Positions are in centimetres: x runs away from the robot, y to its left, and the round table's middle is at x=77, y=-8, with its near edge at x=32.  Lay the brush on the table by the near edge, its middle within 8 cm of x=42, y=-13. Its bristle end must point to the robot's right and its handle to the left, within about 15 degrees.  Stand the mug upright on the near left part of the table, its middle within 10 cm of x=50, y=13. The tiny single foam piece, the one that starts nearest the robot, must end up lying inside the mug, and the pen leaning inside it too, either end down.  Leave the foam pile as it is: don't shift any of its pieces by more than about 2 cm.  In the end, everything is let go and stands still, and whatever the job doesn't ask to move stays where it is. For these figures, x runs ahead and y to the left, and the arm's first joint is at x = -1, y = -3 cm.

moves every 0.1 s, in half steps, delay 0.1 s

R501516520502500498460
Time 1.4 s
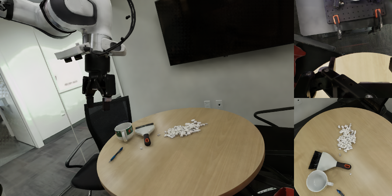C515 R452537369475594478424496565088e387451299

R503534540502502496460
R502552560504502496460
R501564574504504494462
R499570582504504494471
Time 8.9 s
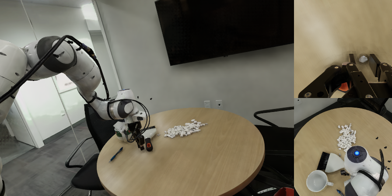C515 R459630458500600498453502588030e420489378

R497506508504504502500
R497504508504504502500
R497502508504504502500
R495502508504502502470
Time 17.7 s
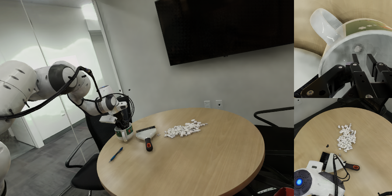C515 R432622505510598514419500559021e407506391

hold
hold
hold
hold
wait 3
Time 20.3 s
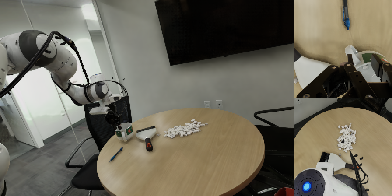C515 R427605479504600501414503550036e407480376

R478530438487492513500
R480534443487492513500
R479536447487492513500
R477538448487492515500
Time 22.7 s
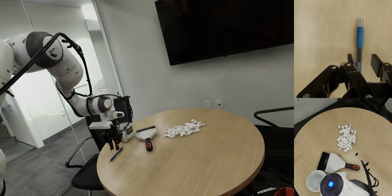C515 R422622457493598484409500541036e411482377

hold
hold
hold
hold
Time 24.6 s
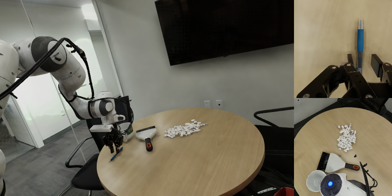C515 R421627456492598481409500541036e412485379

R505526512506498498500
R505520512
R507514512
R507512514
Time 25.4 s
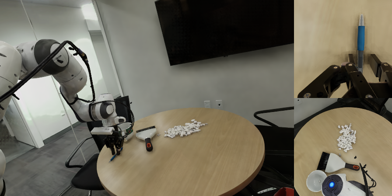C515 R421631457492598484408499540028e412487380

R502502500500500498477
R500502500500500498488
R498502498500500498490
R498502498500500498490
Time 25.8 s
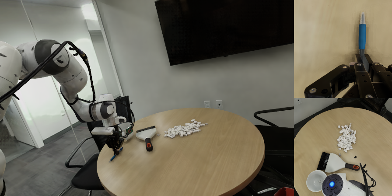C515 R422631458492598484408499540010e412487380

R500502498500500498490
hold
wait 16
R500478498506502496490
R500452498512502495490
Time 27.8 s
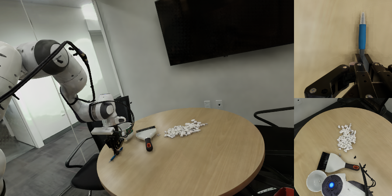C515 R422631458493599485408500540010e412487380

R500408496521502489490
R501366490527502486490
R501332492533502484490
R499360484523502489490
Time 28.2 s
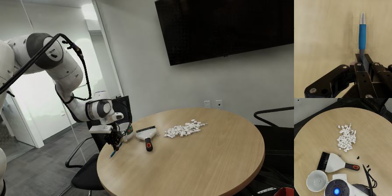C515 R422620462499600499408499540010e409479375

R499358482523502487490
R509368509527502486490
R516368537533502484490
R518392557531502486490
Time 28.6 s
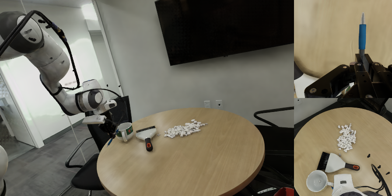C515 R423604465505599512408500539010e406469366

R520420567527502488490
R521444574525502488490
R517466553516502493490
R520480563516502493490
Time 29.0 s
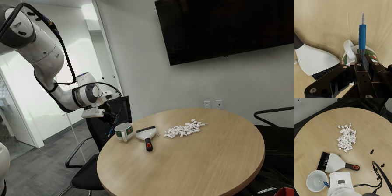C515 R425592476512595529408499539010e404467364

R523488578517502491490
R528494596521502489490
R523498578515502491490
R523500582517502491490
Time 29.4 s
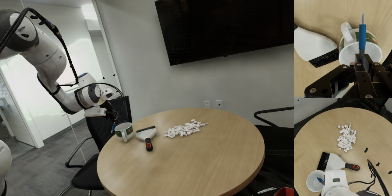C515 R427591486515591538408499539010e403470368

R525498584517504491490
R527496586519504491490
R527496580517504491490
R522496560510502495490
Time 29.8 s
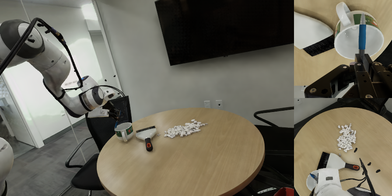C515 R429592496519587546408499539010e401475373

R521496551508502495490
R521492545508502495490
R521490543508504495490
R520492539506504496490
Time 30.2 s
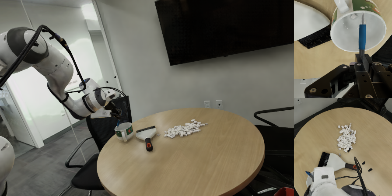C515 R430593502521584550408499539010e400479377

R518492535506504496490
R518492533504504496490
R518492531504504496490
R518492531504504496490
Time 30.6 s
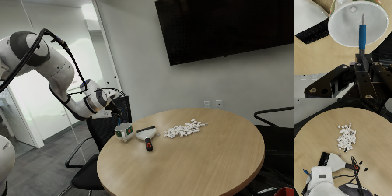C515 R431593506522582552408500539010e399482379

R516492527
R517492519
R515492515
R515490511
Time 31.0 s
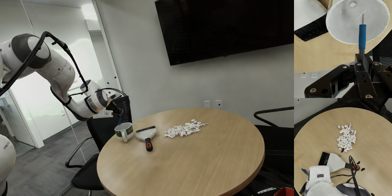C515 R431593508523581554408500539010e399483380

R513490509
R513490509
R512492507
R508496503
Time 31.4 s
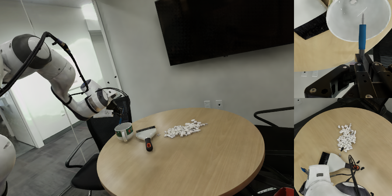C515 R432592509523581554408500540010e399483380

R506500500
R504502496
R502502496
hold
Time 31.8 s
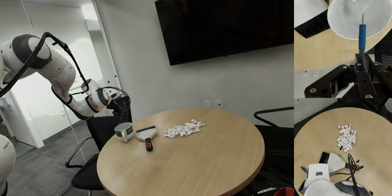C515 R433592509524581554409500540010e399484380

hold
hold
hold
R500524502
R502550504
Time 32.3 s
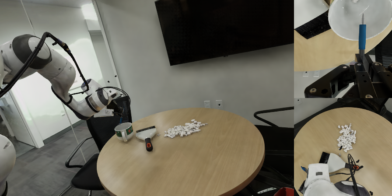C515 R433592509524581553409500541010e399485381

R502574506
R501582508
R501576512
R503562514508498501490
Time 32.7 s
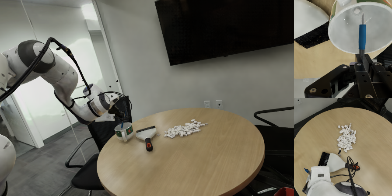C515 R433602508524583551409501541010e399488383

R501544514508498501490
R501532514508498501490
R501524514506498500490
R501518512506498500490
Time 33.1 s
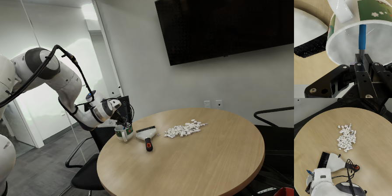C515 R433611508524583551409501541010e399494387

R501516512506498500490
R501516510508500501490
R501518510508500501490
R499518508506500500490
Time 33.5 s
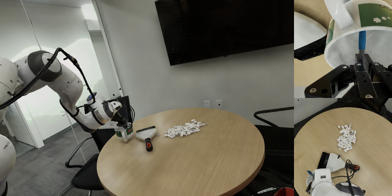C515 R433613508524583551409501540010e399496388

R499512508506498500490
R497504510506498500490
R497500510506500500490
R499498508506500500516
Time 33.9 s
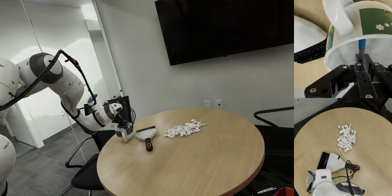C515 R433615509524583551409501540010e399498389

R497498508506500500516
R497498508506500500516
R498500506506500500507
hold
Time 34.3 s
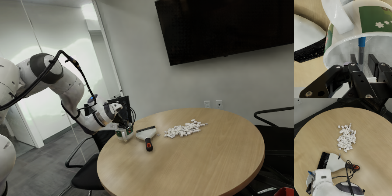C515 R433615509523582553408500540026e399498389

hold
hold
hold
hold
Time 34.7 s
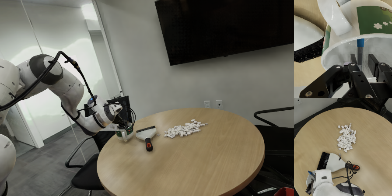C515 R433615510523581554409500540026e398499389

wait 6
R498478494
R497458490
R489432483
R480412475
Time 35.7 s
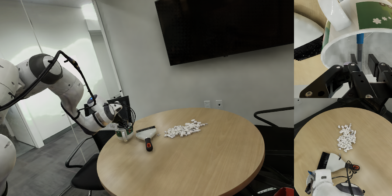C515 R433612511523580555409499541026e398497388

R464426472484498501508
R450446471472498504508
R446474474463496508505
R449492483463496510500
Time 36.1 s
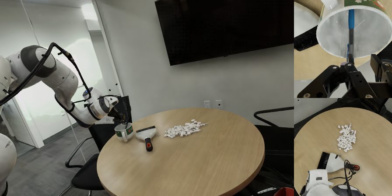C515 R427603510522584549409501541034e397491385

R462502492467496508500
R482504497476496504500
R486506499480496505500
R488508501482496505500
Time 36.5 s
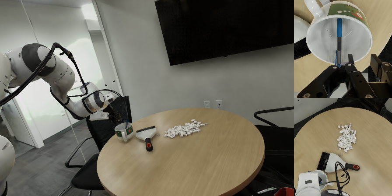C515 R422603509519590539408503540034e398489384

R488510505482496505500
R488512507482496505500
R485512509482496505500
R487512509482496505500
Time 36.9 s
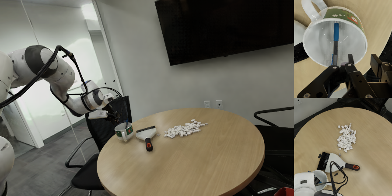C515 R419604508517593531408504539034e399490385

R493510510488498503500
R499506508492498501500
R504506504494498502500
R504504502494498502500
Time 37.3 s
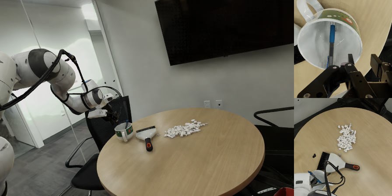C515 R418605509516595528408504538034e399492386

R504502500494498502500
hold
hold
hold
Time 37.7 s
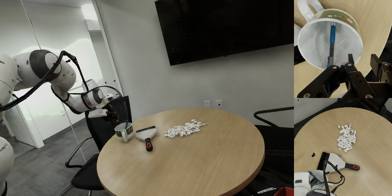C515 R418605509516595526407505538034e400493386

hold
hold
hold
hold
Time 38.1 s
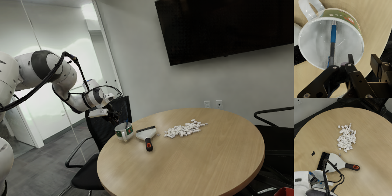C515 R418605510515595526407505537034e400494386

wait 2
R500518498
R500534498
R500544498
R500538500
R500532506
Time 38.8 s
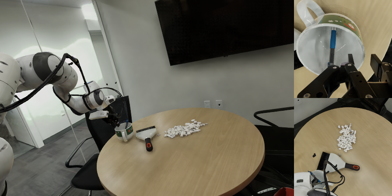C515 R418610508515596523407505537034e400495387

R501526510
R501522512
R501520512
R503520512
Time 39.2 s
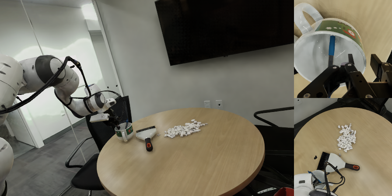C515 R418614508515596523407505537034e400498388

R503518510
R503518510
R503512510
R505508510
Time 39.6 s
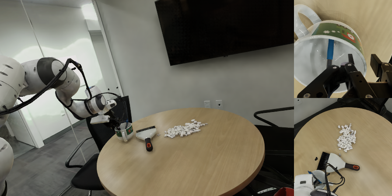C515 R417617508515596523407505536034e400499389

R505502510
R505500510
R505500510504502498466
R505500510504502498466
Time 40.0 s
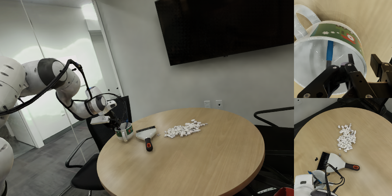C515 R418617508515596523407505536032e400500389

R503500508504502498470
R502502504504502500480
R500502502502502500490
R500500500500502500491
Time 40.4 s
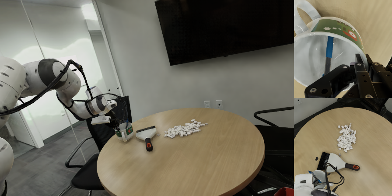C515 R418617509515596525407505537009e401500389

R498500498500502500491
R498502498500500500491
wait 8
R498480498
R498460498
R493440478
R491418459
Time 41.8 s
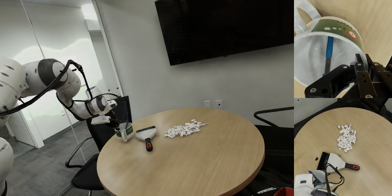C515 R418617509515596525407505537009e400499389

R484420431
R482428409
R487442417
R488454407
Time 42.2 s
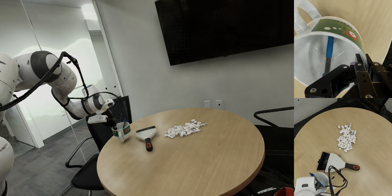C515 R414612502514596525407503537009e399492385

R488458401
R493460419
R490458413
R488456407
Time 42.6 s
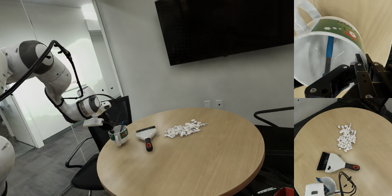C515 R412613491514596525407503538009e397484381

R491456425
R487456417
R486456411
R489458427
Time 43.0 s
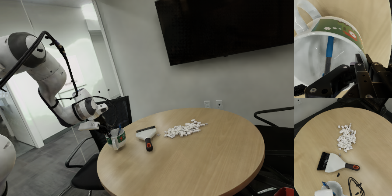C515 R409613481514596525407504538009e395479377

R487458419
R484458413
R489458429
R485460421
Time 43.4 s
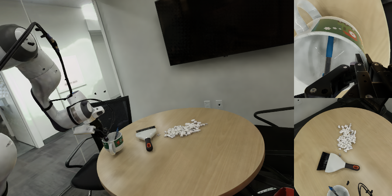C515 R407614470514596524408504538009e393474372

R485460421
R488462433
R488468437
R489474447
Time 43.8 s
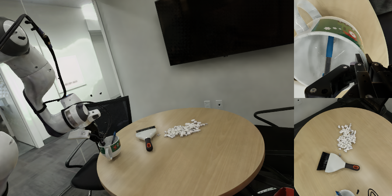C515 R405614461514596524408504538009e391470369

R491478453
R492478463
R496480476
R499480488
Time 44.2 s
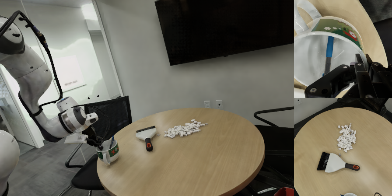C515 R403616454515596524408505538009e390469367

R502482496
R502484500
R502490502
R502496502
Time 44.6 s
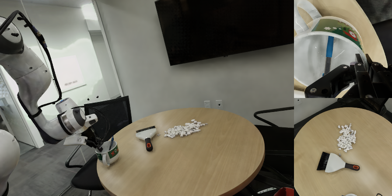C515 R403617454514596525408504538009e389469367

R502500502
hold
hold
R502500502500498498531
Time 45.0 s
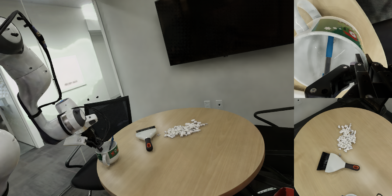C515 R403617454514596525408504538009e389469367

R504498502500498498531
R504498502500498498529
R502498502500500498519
R500496502500500498510
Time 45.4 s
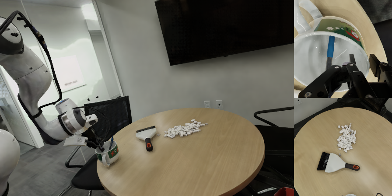C515 R403617453515596525407505537039e389469367

R498496502
R498498502
hold
hold
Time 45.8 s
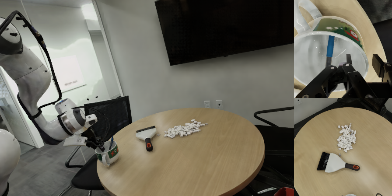C515 R403617454515595525407505537040e388469367

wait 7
R500476500
R500452500
R510410501
R516376499
R540380501496492504518
